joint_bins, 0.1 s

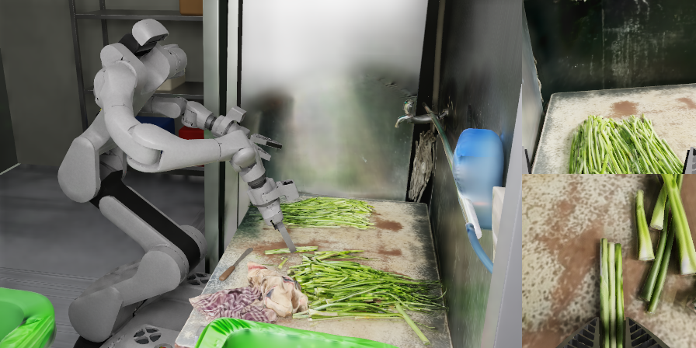R joints 12 -51 -81 -111 110 -47 -47, 518 -72 19, 37 21 -91, 50 -87 0, 16. L joints 127 -4 -9 -164 -5 16 -6, 344 267 205, 94 2 -34, 1 -100 -2, 118. Camera 978 -1605 840, -32 88 -34, 94 34 0

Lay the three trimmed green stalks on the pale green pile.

128 128 128 128 128 128 128 23 128 128 128 128 128 128 128 252
